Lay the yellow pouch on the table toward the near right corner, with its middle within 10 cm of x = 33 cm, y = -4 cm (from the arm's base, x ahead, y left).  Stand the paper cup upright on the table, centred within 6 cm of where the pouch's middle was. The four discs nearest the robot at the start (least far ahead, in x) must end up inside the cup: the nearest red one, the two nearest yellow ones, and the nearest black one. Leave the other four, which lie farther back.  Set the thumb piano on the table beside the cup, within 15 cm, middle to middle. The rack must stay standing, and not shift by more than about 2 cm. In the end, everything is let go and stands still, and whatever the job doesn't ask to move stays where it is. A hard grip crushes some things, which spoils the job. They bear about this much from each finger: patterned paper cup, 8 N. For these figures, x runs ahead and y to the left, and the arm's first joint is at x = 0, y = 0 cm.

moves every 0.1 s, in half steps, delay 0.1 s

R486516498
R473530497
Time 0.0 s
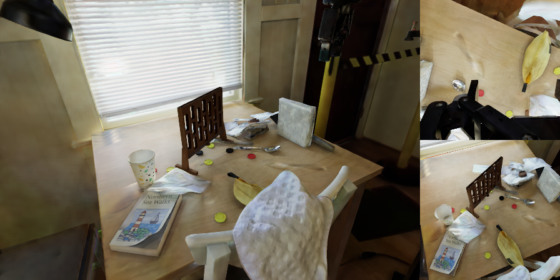C528 R571528396496600499436497423088e674435337

R442566493500504500500
R418594490500506500500
R398618486499510497500
R386630483497514497500
R380634487496516494500
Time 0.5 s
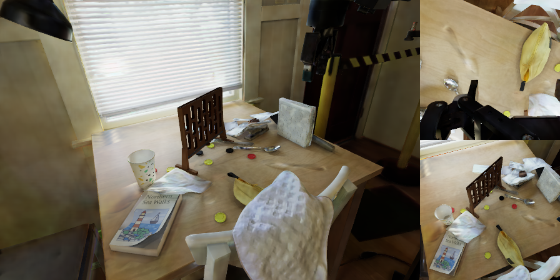C528 R560541394495600501434497425088e664434343

R376632492498516495500
R374632496498516495500
R372634497498516495500
R372636495498516495500
R372638495498516495500
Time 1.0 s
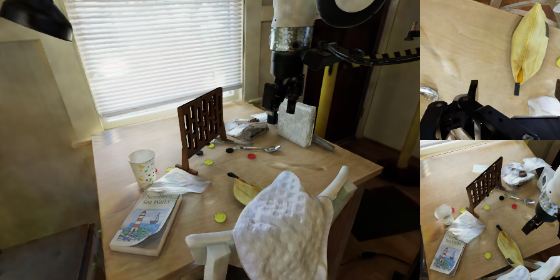C528 R541565391498600500427499431088e639436359

R379638495499514497500
R386636498499512497500
R408622503501510498500
R425606508501506498500
R448578511
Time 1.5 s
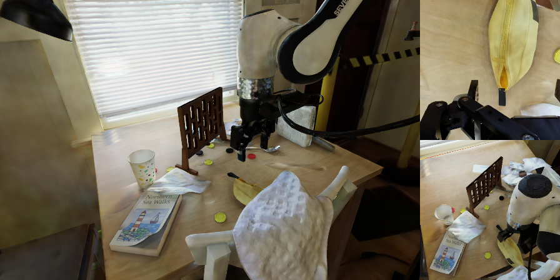C528 R524589388500600498423499436088e616449373

R464554513
R474528515
R481510514506502502500
R486500514506502502500
R489496511
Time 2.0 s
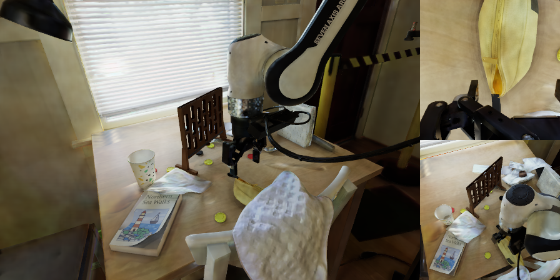C528 R520598388501600498422499437088e608456376

R491496511
R493498512
R494498508
R496500505
hold
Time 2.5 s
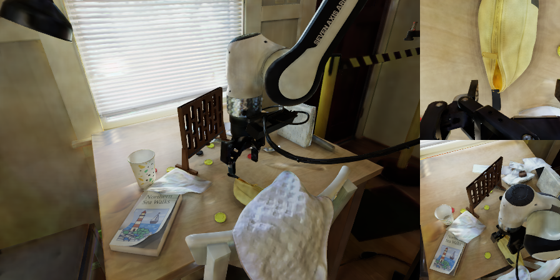C528 R519598389500600500422500437088e608456376

hold
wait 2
R500520500
R497540501
R496574500
R494602500
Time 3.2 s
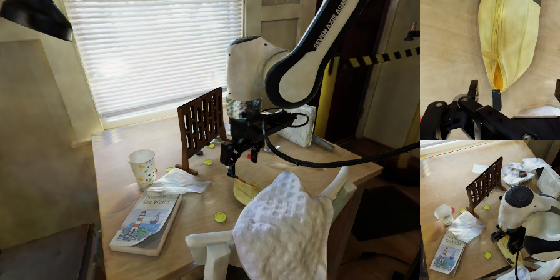C528 R519600389500600500422500437088e606458376

R494604500
R494598500
R491578501
R491560501
R490542502
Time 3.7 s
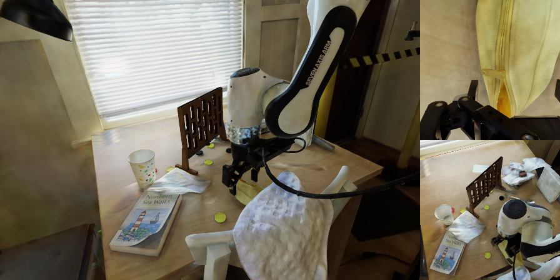C528 R519618389500600500422500437088e598468378

R491532501
R493518501
R494508500
R496502500
hold
